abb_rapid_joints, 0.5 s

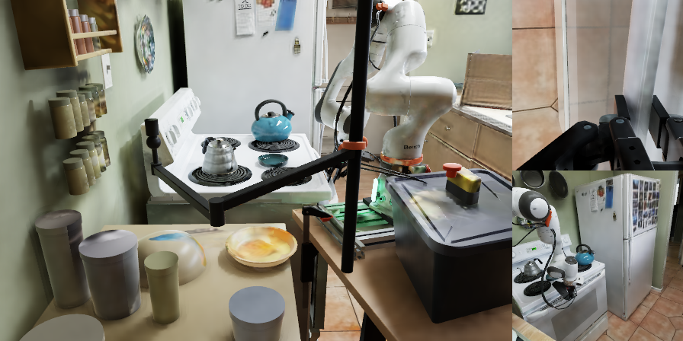R joints -26 35 25 -140 54 174 -46, 437 3 -72, 8 30 -95, 24 92 31, 20. Camera -999 714 559, 90 -24 -35, -26 -97 0
MoveAbsJ [-26.3,35.1,24.8,-139.8,54.1,173.9,-45.8], vmax, fine, tool0;
g_MoveTo 20.0;

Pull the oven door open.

MoveAbsJ [-44.0,41.6,22.8,-135.2,51.6,163.6,-62.5], vmax, fine, tool0;
g_MoveTo 0.0;
